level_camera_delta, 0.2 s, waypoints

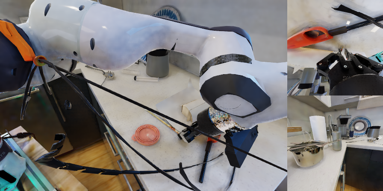R 135 391 333, -37 84 40, -75 -2 -66, 22. Camera 410, -1 56 83, 100 2 0

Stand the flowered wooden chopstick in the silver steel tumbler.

R501505501500501498499
